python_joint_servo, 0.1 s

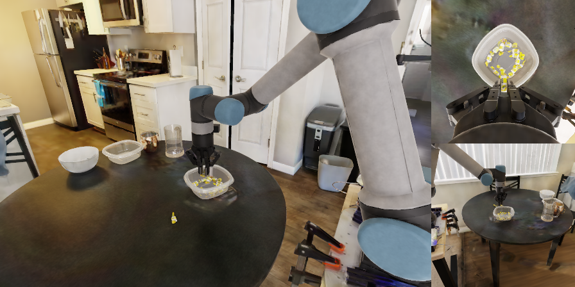R joints -194 -65 106 -131 -90 55, 588 -3 111, -1 1 -100, -93 -36 1, 12. Camera 129 582 551, 52 -75 -41, -82 -57 -1
arm.servo_j([-3.378, -1.131, 1.853, -2.282, -1.570, 0.962])
arm.gripper.move(0.012)

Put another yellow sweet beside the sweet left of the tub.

arm.servo_j([-3.374, -1.135, 1.853, -2.284, -1.570, 0.963])
arm.gripper.move(0.000)
